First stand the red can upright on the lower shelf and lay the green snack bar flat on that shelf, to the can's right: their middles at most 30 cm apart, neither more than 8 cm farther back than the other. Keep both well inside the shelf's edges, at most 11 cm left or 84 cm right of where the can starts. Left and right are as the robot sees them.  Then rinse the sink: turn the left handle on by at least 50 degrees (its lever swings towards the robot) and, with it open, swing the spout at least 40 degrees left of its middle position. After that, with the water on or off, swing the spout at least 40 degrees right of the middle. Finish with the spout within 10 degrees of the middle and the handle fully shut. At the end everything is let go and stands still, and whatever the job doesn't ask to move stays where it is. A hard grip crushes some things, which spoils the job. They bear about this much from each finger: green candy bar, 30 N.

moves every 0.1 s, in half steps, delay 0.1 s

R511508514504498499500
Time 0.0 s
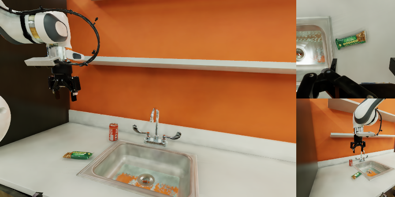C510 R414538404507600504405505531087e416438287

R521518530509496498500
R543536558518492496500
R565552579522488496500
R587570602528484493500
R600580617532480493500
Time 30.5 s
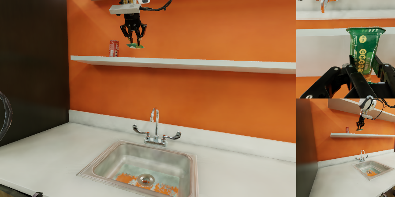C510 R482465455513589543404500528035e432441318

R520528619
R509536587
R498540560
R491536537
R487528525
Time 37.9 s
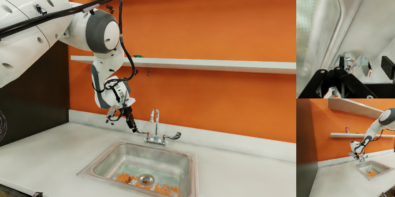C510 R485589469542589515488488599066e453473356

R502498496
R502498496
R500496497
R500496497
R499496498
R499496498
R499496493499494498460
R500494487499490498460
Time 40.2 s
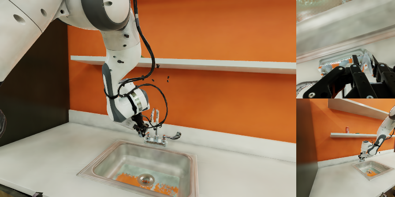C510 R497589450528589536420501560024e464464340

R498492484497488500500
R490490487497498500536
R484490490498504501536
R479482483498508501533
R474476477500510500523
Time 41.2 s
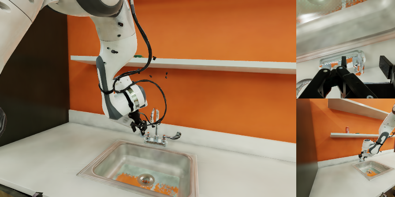C510 R493583445527589537418500558060e460457334

R551384432497480500500
R562392446497476500500
R565400457497476500500
R557426488496480498500
R551448516494484499500
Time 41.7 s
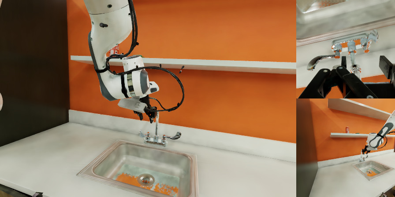C510 R504562438522588541413498550060e457449320

R536470546494488499500
R529482566497492502500
R523492571498494504500
R523502568498494504500
R515504549498502504468
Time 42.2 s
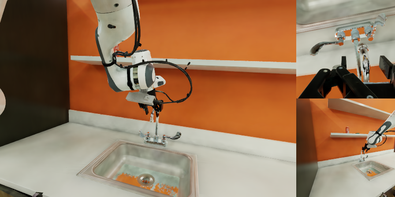C510 R510557444522588542411500546060e459450320

R507504532498508504468
R494502525503526508470
R482498522506540511481
R472496529510554513491
R466490534514564512500
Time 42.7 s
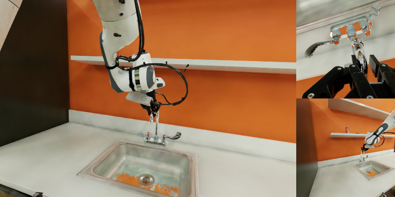C510 R509559450522589541418494557027e461453325

R462486542519568511500
R461484548523570510500
R470484549525566509500
R477484549526562507500
R488486540522548506500
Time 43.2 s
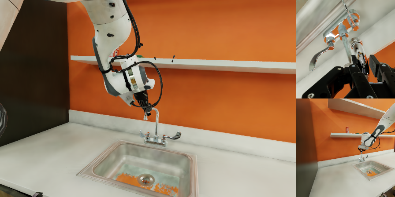C510 R503559457533586540449480584028e454453332

R493488533518536504500
R497490522511522501500
R501492517506512501500
R501494512
R501494512
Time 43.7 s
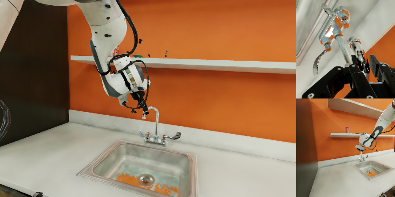C510 R501558460538583541466472590028e450453335

R500496510
R500496510
R501498507
R501500507
R499502506
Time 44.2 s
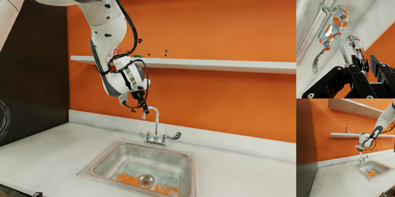C510 R501557461539583541467471590028e450453335

R501502504
hold
hold
hold
hold
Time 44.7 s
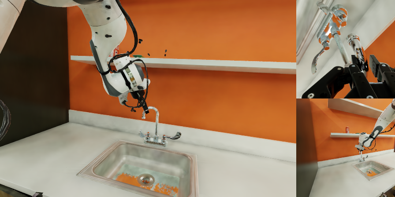C510 R502557462539583541467471590028e450454336

hold
R500502497
R499502496
R499502496
R499502493497494500500
R501504489494490499500
R504504479490478497500
R507504469485468497500
R514504456479454496500
R518504445476444496500
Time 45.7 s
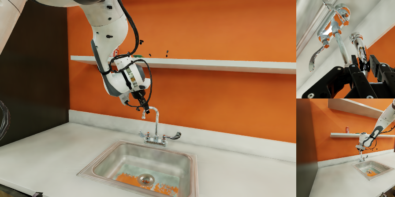C510 R502557461537584540457477587028e452454335

R526502439475434494500
R534502433474428490500
R548504432476420486500
R557504433478416482500
R565506444481412479500
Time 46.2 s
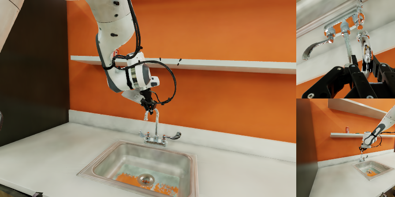C510 R507557454525588541423492564028e458453328

R569506451483412478500
R568506467487412477500
R568506480490414477500
R563504493493420478500
R560504502497424480500
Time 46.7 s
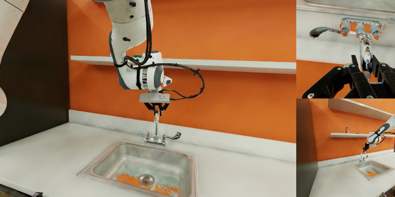C510 R518557448516589543402511514028e469456320

R552504508501434482500
R547502511502442483500
R539502510505456486500
R532500508503466488500
R524500504501478492500
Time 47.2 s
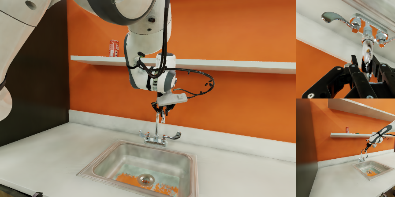C510 R526557449509587548405521479028e479463316

R516498500501486494500
R513496497499492496500
R512496496499494496500
R512496496499496496500
R512496496
